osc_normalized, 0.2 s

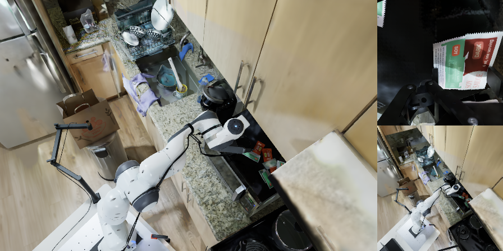R 702 -135 329, 34 21 -92, -57 82 -3, 65. Camera -18 -451 1654, 40 33 -85, 66 -75 2

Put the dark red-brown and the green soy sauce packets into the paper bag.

[-0.100, 0.032, 0.232, -0.096, -0.083, 0.008, 0.44]
